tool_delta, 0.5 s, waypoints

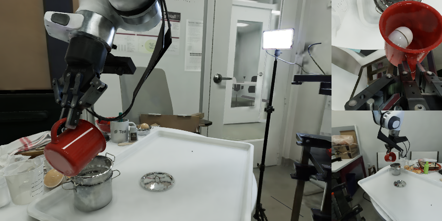R -188 99 376, -16 91 -38, 91 -1 -41, 13. Camera 323, 0 20 98, 100 -1 0

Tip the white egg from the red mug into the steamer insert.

R496489504500494499487
